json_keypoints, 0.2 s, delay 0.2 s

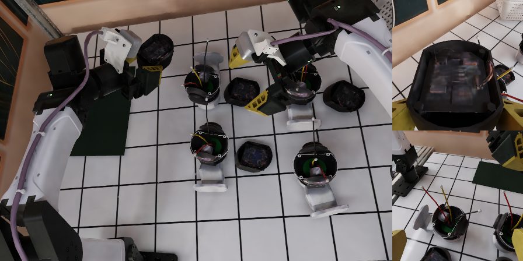R 332 47 255, -31 85 -42, 94 34 -1, 91. L 413 257 221, 66 -57 -49, -66 -75 -2, 60. Camera -10 -20 877, 36 22 -91, 8 -98 -20
{"right": {"points": [369.3, -55.3, 305.4, 279.6, 28.1, 255.4, 384.3, 66.0, 254.8]}, "left": {"points": [333.9, 324.5, 279.8, 386.9, 226.4, 220.0, 439.6, 287.0, 221.3]}}

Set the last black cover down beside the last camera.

{"right": {"points": [369.3, -55.3, 305.4, 279.2, 28.0, 255.5, 384.6, 66.2, 254.9]}, "left": {"points": [286.2, 294.8, 309.4, 315.6, 190.2, 250.2, 367.1, 222.5, 249.8]}}
